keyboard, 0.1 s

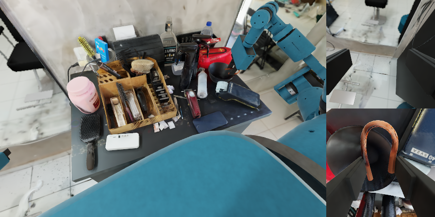R 370 533 646, -6 99 10, -1 9 -100, 38. L -636 607 200, -37 64 67, 87 -1 49, 72. Base. Head -30 54. Camera 649, 2 81 59, 100 -2 0

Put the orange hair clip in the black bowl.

R> a2 f2 w2 x12
